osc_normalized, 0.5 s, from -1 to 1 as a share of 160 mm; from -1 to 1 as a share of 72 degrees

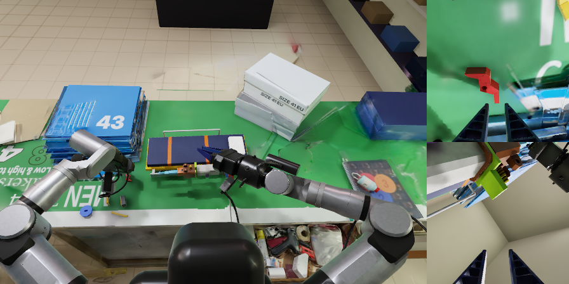R 471 -8 226, 53 80 -27, -61 58 53, 26. L 503 301 33, 22 -4 -97, 15 99 0, 19. Camera -5 -1 922, 59 -6 -81, -4 -100 4

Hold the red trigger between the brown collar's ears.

[0.000, 0.000, 0.000, 0.000, 0.000, 0.000, 0.50, 0.017, -0.003, -0.062, -0.006, -0.001, -0.001, 0.61]
